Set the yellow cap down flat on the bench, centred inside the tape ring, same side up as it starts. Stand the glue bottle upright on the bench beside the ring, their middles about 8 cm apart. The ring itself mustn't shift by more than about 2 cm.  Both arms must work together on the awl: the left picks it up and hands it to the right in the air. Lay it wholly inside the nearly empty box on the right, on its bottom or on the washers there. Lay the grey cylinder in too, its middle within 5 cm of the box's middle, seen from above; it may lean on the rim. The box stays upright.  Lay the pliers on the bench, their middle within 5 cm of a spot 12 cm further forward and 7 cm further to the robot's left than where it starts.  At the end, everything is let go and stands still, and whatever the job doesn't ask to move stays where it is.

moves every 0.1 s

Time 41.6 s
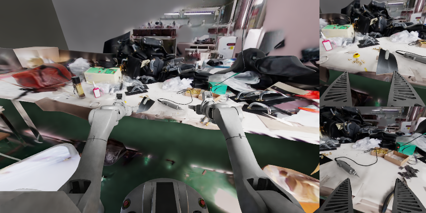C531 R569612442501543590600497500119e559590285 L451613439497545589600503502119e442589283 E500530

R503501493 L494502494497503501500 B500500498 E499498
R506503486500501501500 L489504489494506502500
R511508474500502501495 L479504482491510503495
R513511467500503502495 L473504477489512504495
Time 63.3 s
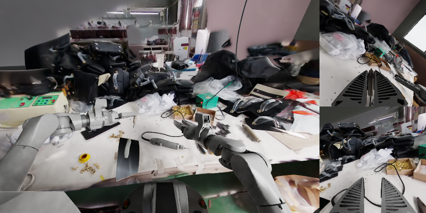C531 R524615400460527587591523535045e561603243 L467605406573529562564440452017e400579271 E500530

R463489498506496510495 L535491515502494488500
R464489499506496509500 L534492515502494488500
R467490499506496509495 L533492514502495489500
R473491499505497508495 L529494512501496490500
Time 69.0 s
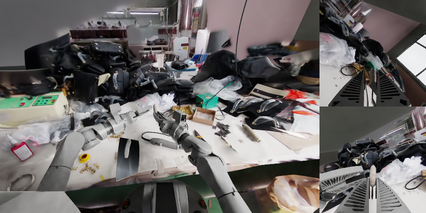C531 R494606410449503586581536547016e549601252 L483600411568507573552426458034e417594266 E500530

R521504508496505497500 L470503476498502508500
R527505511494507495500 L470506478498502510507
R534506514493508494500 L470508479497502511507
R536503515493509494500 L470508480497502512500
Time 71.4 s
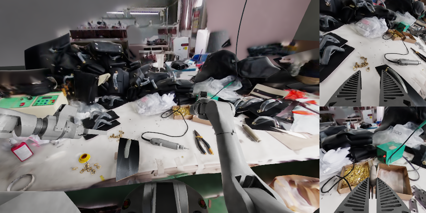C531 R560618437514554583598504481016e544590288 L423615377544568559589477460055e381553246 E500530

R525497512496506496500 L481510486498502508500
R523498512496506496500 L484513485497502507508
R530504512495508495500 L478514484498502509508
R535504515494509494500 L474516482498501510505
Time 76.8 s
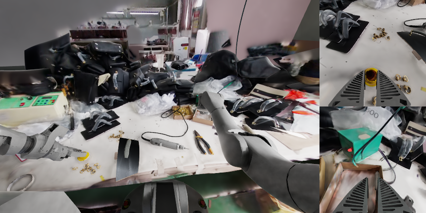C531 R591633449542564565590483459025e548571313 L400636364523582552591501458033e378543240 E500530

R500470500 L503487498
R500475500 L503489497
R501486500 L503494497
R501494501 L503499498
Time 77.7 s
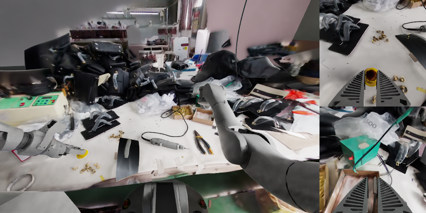C531 R591625449542563565590483459025e548570313 L400633363523582552591501458033e378542240 E500530

L502500499
hold
hold
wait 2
L489500493500497500500
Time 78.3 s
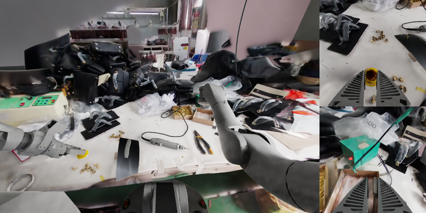C531 R591625449542563565589483459025e548570313 L400632363523582552591501458033e378542239 E500530

L478500487500494500500
L470502481500492500500
L468503478499492500500
L467504477499492500500
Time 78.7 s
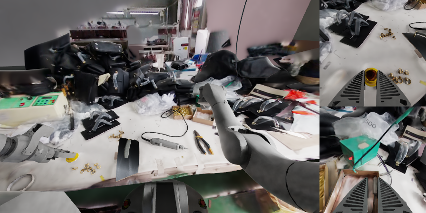C531 R591625449542563565589483459025e548570313 L390632357518582554594501467033e379543231 E500530

L478504485499494500500
L478503485499494500500
L470499483500493501500
L465501479500491501500
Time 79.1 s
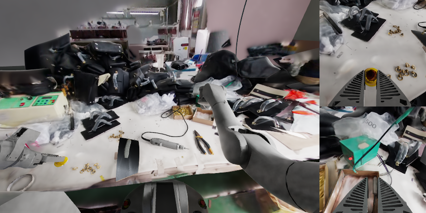C531 R591625449542563565589483459025e548570313 L380631351513582556597501476033e381544225 E500530

L476503483500494500500
L476502484500494500500
L469500483500492500500
Re503504498 L464501480500491500500
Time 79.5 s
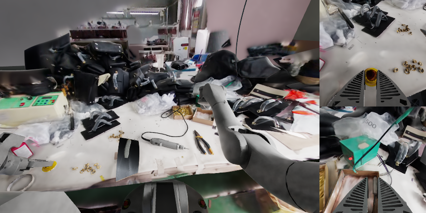C531 R590625449542563565590483459025e548570313 L370631345509582557599500485033e383545219 E500530

Re503504498 L474502484499493500500
R503499499 L474502484499493501500
L468501482500492501500
L463502479500491500500
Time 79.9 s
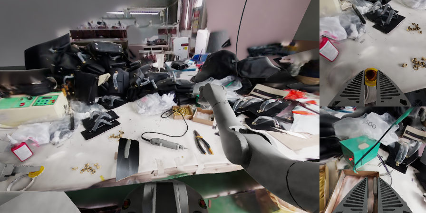C531 R591625449542563565589483459025e548570313 L360632338503582557600500494033e384545215 E500530

L464504478500491500500
L464505480500491501500
L476505487500494501500
L485510493500497501500
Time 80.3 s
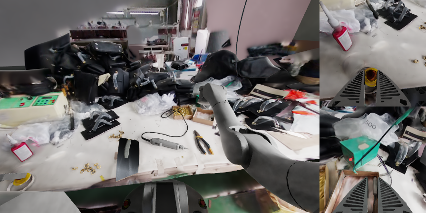C531 R591624449542563565589483459025e549570313 L351634332498583556600500503033e386546212 E500530

L489516496
L491518497
L493514499
L495507501
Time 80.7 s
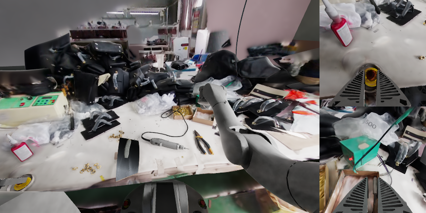C531 R591625449542563565589483459025e549570313 L349640331498583556600500504033e386547212 E500530

L495502501
L495499501
L495499500
L495499500501499501514
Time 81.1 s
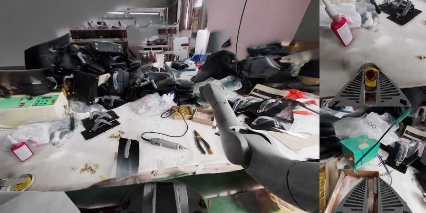C531 R591625449542563565589483459025e549570313 L349640331498583556600500504035e386548212 E500530

L496499500501499501514
L498498500500499500510
L500497501
L500486501
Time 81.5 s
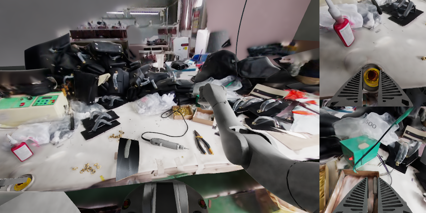C531 R591625449542563565589483459025e549570313 L347639331496582557600501505045e387548212 E500530

L501476500
L500475505503496501510
L498480509505491502510
R509501492501497500504 L495487515508486503517
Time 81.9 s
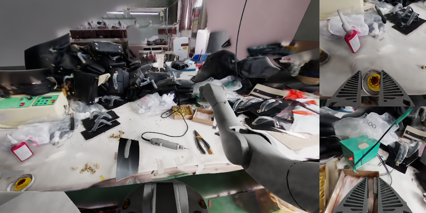C531 R591624449541563566590483459025e550571312 L345630334488579560599504514056e389551210 E500530

R519502483502495501500 L494493519510485503513
R528507475501494502511 L497498518509487502519
R529508472501493502509 L498498515508489502513
R532507471501493502506 L498499514507490502507e513522502
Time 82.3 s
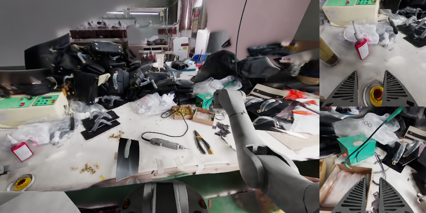C531 R599625441533562571594487468035e559582304 L341629340473571565594507532075e396565211 E500530

R524506480500496501500 L500500509504494500500e506509500
R524505480500497501510 L499498509504494501510
R523504478501494502509 L497498511506492502510
R532505473501494501505e543515468 L498498515507491502506
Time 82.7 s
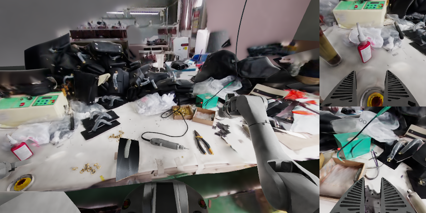C531 R607627432525562574596490475043e571588295 L340630344464567565590507543084e400572212 E500530

R525505480501496501500 L497497510505493502500
R527503480501496500510 L498496511505494502500e508512504
R526502478502494502510 L495497512506492502500e510514506
R532503474502493502506 L496498514507491502500
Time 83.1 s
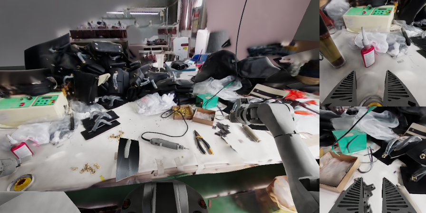C531 R617629424518562577598493483052e584591285 L337629348455561565585507553084e404578215 E500530

R524503481501495500500 L499498510505493501500
R523503481501496500509 L498496510505493502500
R524501479502494502509 L495496512506492503500
R531502474502494502506 L496497513507491502500
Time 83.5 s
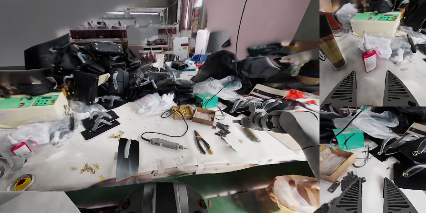C531 R626629416510560579599496490060e595591274 L336628352446554564578506562084e409584219 E500530

R522503480501495501500 L497498509505493501500
R521505481501495501509 L496499508504493501500
R522503481501495501509 L495499508504493502500
R524503481501496501505 L496500509505493502500
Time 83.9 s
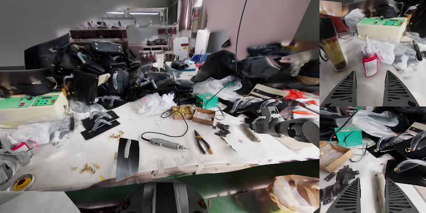C531 R634630408503559580600498497068e604589266 L334628355438549561572504569084e413589223 E500530

R517503484501496501500 L497500507504494501500
R514502488501497501500 L498500505503495500500
R512501490501498501505 L498499504502496500500
R510500493501498501505 L499500504502497501500
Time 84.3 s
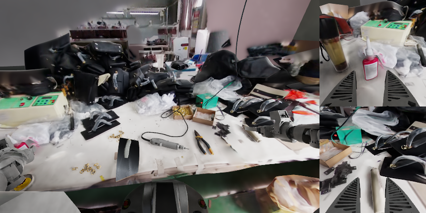C531 R639632404499559581600500501071e607587261 L333627357434546559567502574084e416592227 E500530

R508500494 L499501503
R508499495501499500500 L499501502502498500500
R507498495501498500500 L499501502
R507499495 L500501502501498500500
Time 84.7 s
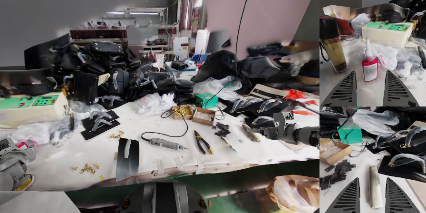C531 R641632402497559581600500504073e609586259 L332628358432544558566501575084e417593228 E500530

R508498496 L499501501501497501500
R506498497
R504498499
R503498500
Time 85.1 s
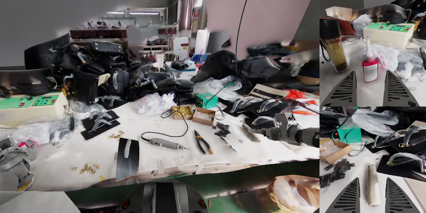C531 R642632400497559581600500504073e610585258 L332628359430543557564501577084e418593229 E500530

R502497501
R502497501
R502497501
R502498500
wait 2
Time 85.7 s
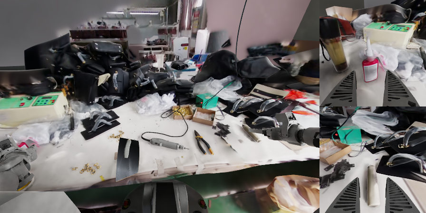C531 R643632401497558581600500504073e610585258 L332628359430543557564501577084e418594230 E500530

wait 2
L500500502500497500500
L500500503500494500500
L501499505501489499500
L501499505501486499500
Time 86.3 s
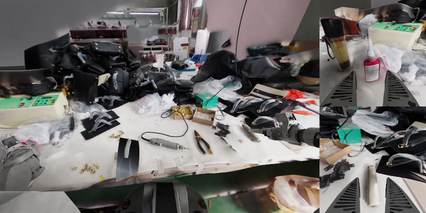C531 R643632401497558581600500504073e610585258 L332628359424543548554502584084e421596237 E500530

R500506505499497500495 L500500509501486499500
R499512509498495500495 L497500510501487499500
R500512514499495500489 L489502512501492500500
R501510516500497500491 L482504514501496500500e506502530
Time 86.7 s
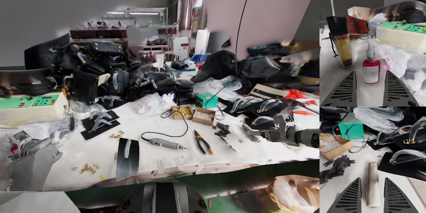C531 R642638403492561579600501510062e610584262 L328629362417543537541502591084e425599250 E500530

R500509515500499500495 L478504512e503500524
R499507514 L483506512
R499505511 L486505509
R498504509 L487501505
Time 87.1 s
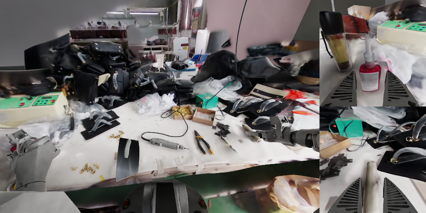C531 R643642406492561579600500510059e609584267 L322632366418544536541501591084e425598256 E500530

R497501506501499500495 L492499502500500500495
R497498504501499500495 L496498500500500500495
R498498503501500500489 L498499500500500500489
R498499502500500500489 L498500500500500500489
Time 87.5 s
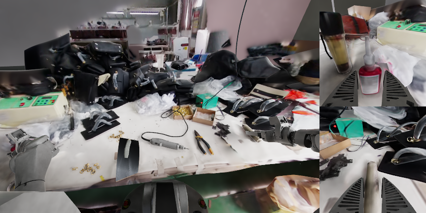C531 R643643407491560579599500511047e609584267 L321631367417543536540501591072e424598257 E500530

R498499502500500500489 L499500500500500500489
R499498502500500500489 L499499499500500500489
R499499502500500500489 L499499499500500500489
R499499501500500500489 L499500500500500500489
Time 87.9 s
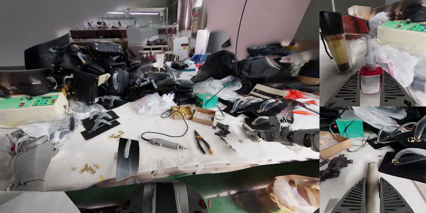C531 R642642408491560579599500511037e609584268 L321631367417543536540501591059e424598257 E500530

R500499501500500500495 L500500500500500500489
R500500500500500500495 L500500500500500500489
R500500500500500500495 L500500500500500500489
R500500500500500500505 L500500500500500500495
